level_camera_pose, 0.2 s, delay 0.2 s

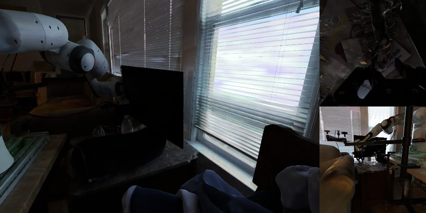R -262 449 1072, 5 99 -13, 11 12 99, 52. Camera 490, 0 26 96, 100 -1 0
R435612518505599487511512599052

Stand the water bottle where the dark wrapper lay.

R437586507505600492488509599052
